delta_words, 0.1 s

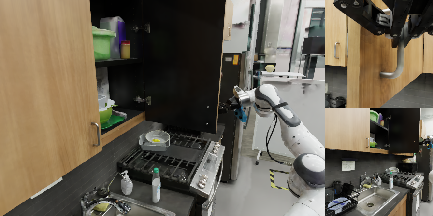R 260 341 1108, -94 34 0, -1 -1 100, 11. Camera 951, 0 28 96, 100 0 0

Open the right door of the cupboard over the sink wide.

R right 2 down 2 near 3 tipnear 1 close 11
